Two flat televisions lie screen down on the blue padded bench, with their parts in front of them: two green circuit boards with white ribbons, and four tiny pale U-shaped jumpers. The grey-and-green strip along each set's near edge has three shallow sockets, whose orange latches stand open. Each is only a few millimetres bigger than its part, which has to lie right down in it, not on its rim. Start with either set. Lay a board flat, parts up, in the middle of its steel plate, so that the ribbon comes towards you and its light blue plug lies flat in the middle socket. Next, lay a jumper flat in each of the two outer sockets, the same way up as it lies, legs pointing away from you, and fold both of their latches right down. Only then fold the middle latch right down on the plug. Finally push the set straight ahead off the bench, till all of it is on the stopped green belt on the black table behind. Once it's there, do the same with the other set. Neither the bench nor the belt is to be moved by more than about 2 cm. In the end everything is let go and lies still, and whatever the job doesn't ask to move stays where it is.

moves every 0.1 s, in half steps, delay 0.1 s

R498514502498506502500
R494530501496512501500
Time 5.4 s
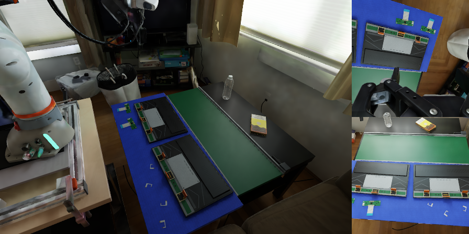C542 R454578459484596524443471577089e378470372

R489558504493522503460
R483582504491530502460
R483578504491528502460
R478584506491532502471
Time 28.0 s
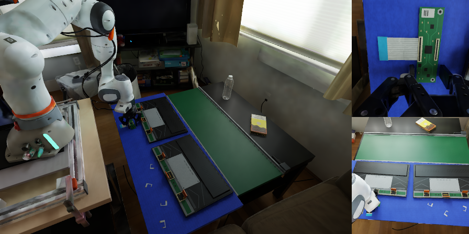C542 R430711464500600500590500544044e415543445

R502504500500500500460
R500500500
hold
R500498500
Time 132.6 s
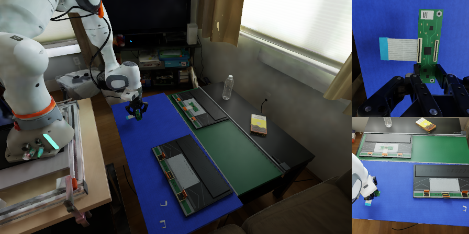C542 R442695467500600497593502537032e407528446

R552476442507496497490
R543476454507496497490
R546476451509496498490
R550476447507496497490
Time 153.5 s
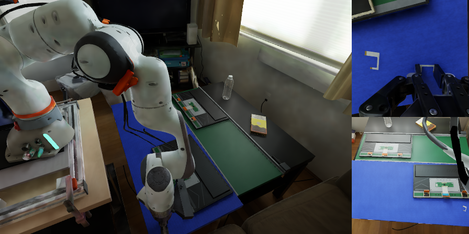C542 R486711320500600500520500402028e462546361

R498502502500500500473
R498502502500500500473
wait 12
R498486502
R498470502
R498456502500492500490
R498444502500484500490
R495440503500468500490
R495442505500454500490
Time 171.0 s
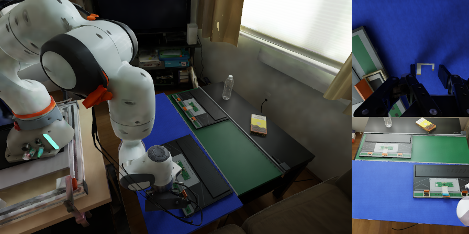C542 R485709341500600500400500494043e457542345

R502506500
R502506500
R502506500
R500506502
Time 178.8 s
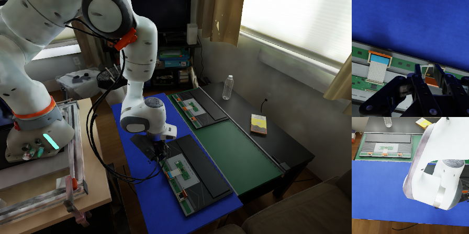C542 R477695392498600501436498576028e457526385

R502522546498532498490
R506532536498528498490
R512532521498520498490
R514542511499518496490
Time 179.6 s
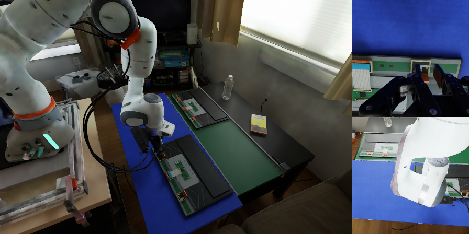C542 R475698400498600500454499589028e456529393

R518540504501506496490
R518534504
R518530502
R518526502
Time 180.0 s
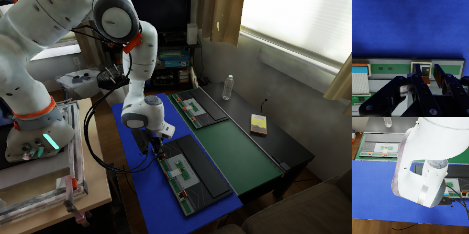C542 R475700400498600500455499589028e457531393

R516526501
R516524501
R516524501
R516524501
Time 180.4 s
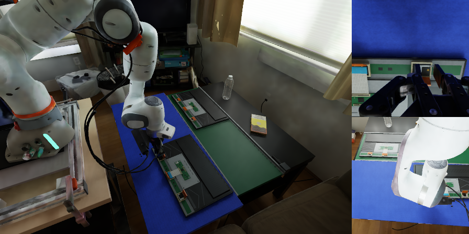C542 R475701400498600500455499589028e457532393

R516526501
R512524501
R508520500
R506514499
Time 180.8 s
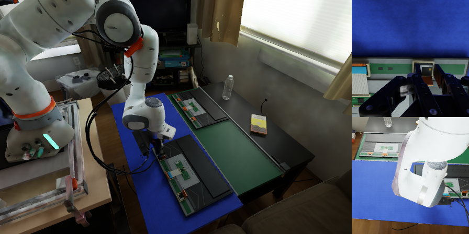C542 R476703400499600500456499590028e458534394

R506510501
R506508501
R506508501
R504508499
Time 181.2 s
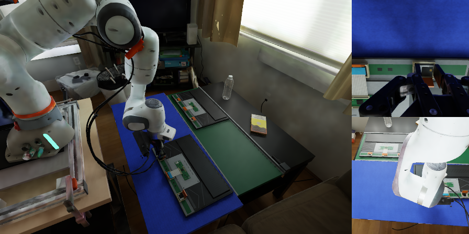C542 R477704401499600500456500590028e458536394

R504508499
R504508499
R504506499
R504506499
R502504498
R502504498
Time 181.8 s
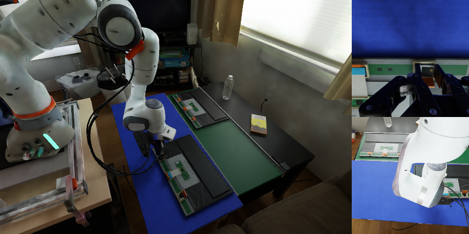C542 R477705401500600500456500590028e458536394

hold
hold
hold
hold
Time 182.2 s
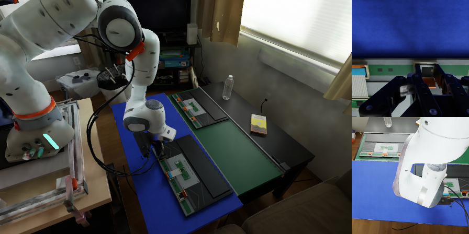C542 R477705400500600500457500590028e458537394

hold
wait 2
R502502500
R502504500
R502506500
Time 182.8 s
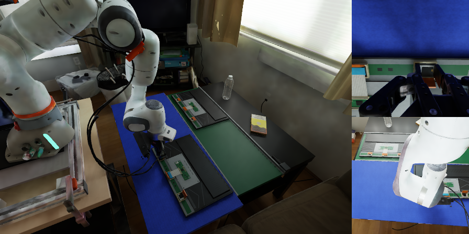C542 R477705400500600500456500590028e458537393

R502506500
R502504500
hold
hold
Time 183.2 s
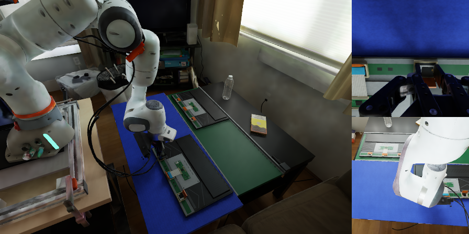C542 R478706401500600500456500590028e458537393

hold
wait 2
R498500498500502502531
R498500498500502502531
R498500500500502502531
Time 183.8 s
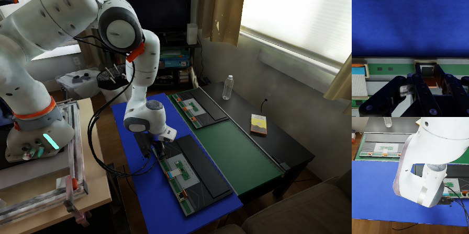C542 R478706401500600500457500590032e458538393

R498500500500500502521
R498500500500500502511
hold
hold
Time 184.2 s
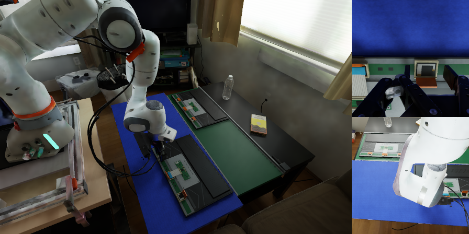C542 R478706400500600500457500590058e458538393

hold
hold
hold
hold
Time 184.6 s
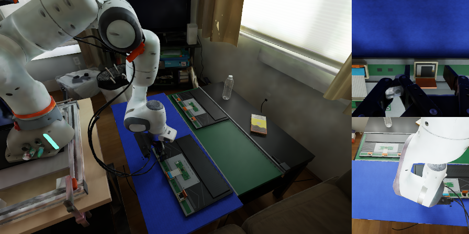C542 R478706401499600500457499590058e458538393

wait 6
R506488501
R513478505
R526476512
R533476515
R530482513
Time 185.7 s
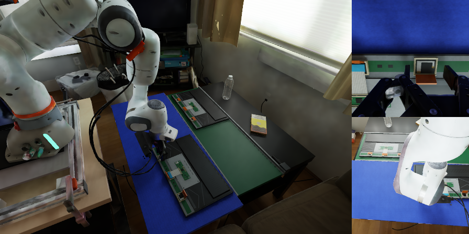C542 R480705401499600501457499590058e458537394

R528486512
R523490509
R521492509
R519494508
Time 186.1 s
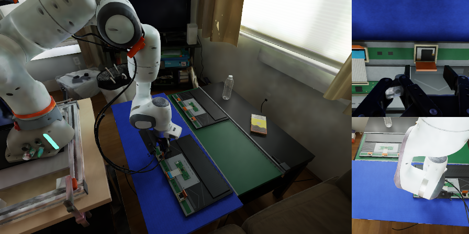C542 R484704404499600501456499590058e458535394

R513494505
R513494505
R515494505
R517494506
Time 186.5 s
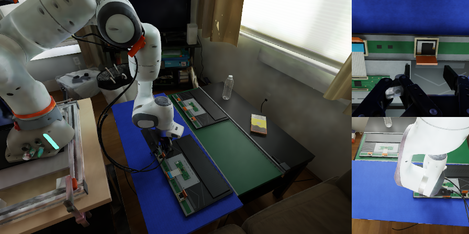C542 R486703405499600501456499590058e457535395

R513494505
R507494504
R502496500496502499460
R500496500496502499460
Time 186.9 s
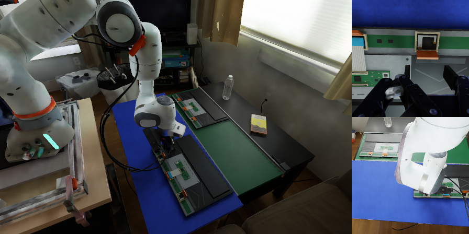C542 R488703405499600501456499590057e457535396

R498496500498502500460
R500496500498502500460
R500496498500502500467
R499496496500500500477
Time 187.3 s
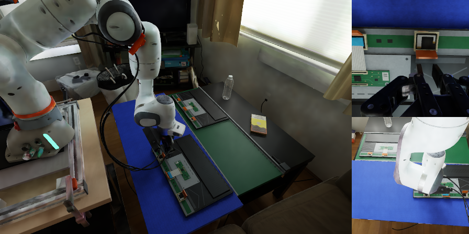C542 R488703406500600500456500590018e457535398

R498496498500500500488
R496498499
R496498499
R496498499
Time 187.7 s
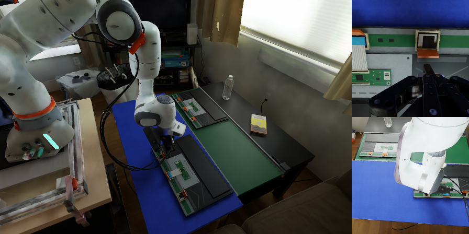C542 R488703405500600500456500590000e457535398

R496498499
R496498499
hold
hold
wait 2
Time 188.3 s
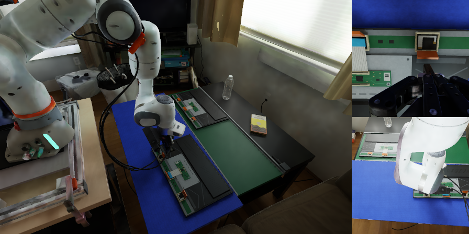C542 R488703405500600499456500590000e456535398

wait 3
R492502498
R487502495
R479504491
R479502491
R480502489
R476504489
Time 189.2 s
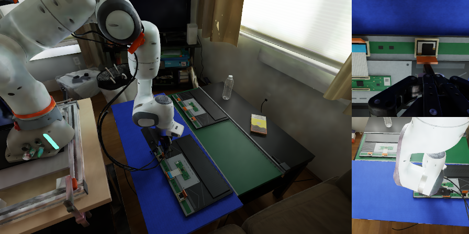C542 R485703404499600499457500590000e456534397

R473504490
R477504493
R481504494
R482506496503498497500
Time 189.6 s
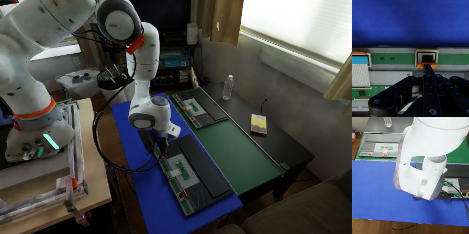C542 R481703402498600498457501590000e457534397

R490506500503496497500
R494506501503496495500
R496508501503496495500
R500510502505496495500
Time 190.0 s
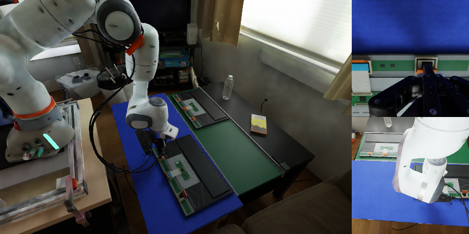C542 R479703400498600498458501591000e457534396

R501512504505496495500
R505516505503496495500
R505518505503494495500
R505520505503494497500
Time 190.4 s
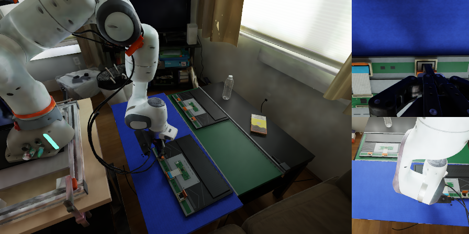C542 R478703400498600499459500591000e457534395

R505522505503494497500
R507524508503494495500
R507524508503494495500
R509524508503494495500
R509522508503494495500
R511520506503494495500
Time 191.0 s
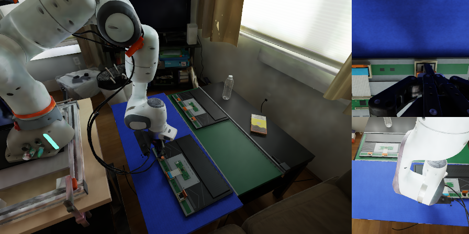C542 R477704400498600499458500591000e457535395

R511520506503494495500
R511520506503494495500
R511520506503496497500
R509516504
